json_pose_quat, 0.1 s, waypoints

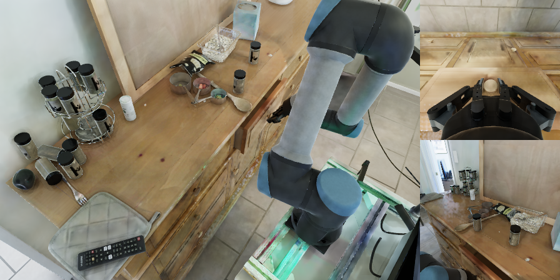R 395 -360 107, 54 9 -84, -16 99 0, 34. Camera 3 480 1054, 42 -46 -78, -73 -68 0
{"arm": {"position": [0.395, -0.360, 0.107], "rotation": [0.283, -0.078, 0.956, 0.025], "gripper": 0.034}}

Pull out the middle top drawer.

{"arm": {"position": [0.353, -0.367, 0.109], "rotation": [0.283, -0.080, 0.956, 0.022], "gripper": 0.000}}
